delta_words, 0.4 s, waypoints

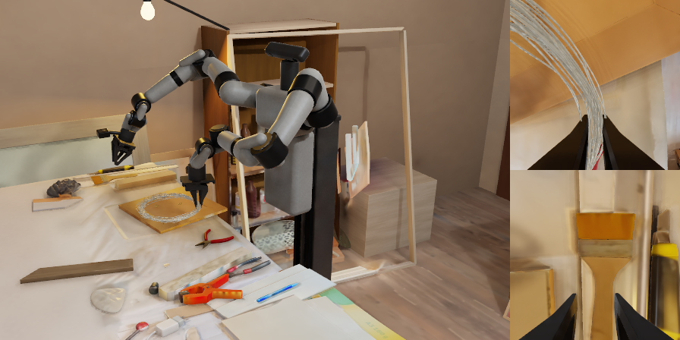R -531 722 2081, -42 90 -11, -45 -9 89, 29. L -183 742 1710, 0 100 0, 96 0 27, 11. Base. Camera 805, 0 34 94, 100 0 0

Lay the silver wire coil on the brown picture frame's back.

R right 0 tipaway 0 close 1 L left 15 up 1 away 102 tipaway 0 close 11 B500500500
